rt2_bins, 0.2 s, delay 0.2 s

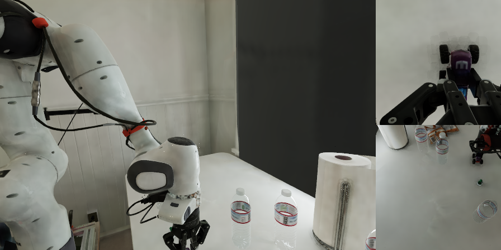R 351 -129 54, -1 1 -100, 100 -1 -1, 24. Camera 199 -548 521, 38 91 -19, 92 -40 -6

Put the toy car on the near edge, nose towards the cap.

0 128 128 128 128 128 128 255
